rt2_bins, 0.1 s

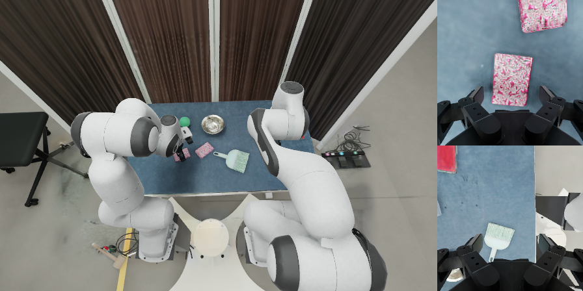R 320 -251 300, -3 -2 -100, -100 -2 3, 85. L 385 198 25, 0 1 -100, -85 -53 -1, 85. Camera -158 -40 1133, 48 2 -88, 4 -100 0

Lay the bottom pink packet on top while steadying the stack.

0 128 128 128 128 128 128 0 128 128 126 128 128 127 0
